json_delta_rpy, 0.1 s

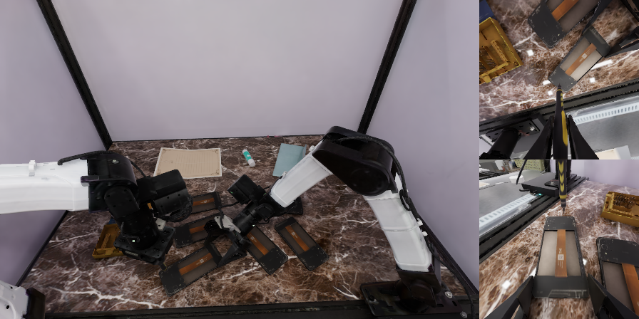R 171 41 13, -41 77 -49, 88 47 0, 73. L 105 163 125, 3 -1 -100, -37 -93 -1, 15. Camera -183 1 622, 77 -7 -63, -10 -99 -1

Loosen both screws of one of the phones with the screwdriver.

{"right": {"grip": 0.66}, "left": {"position": {"x": 0.4, "y": 0.0, "z": -0.6}, "rotation": {"roll": 0.7, "pitch": 0.0, "yaw": -11.7}, "grip": 0.00}}
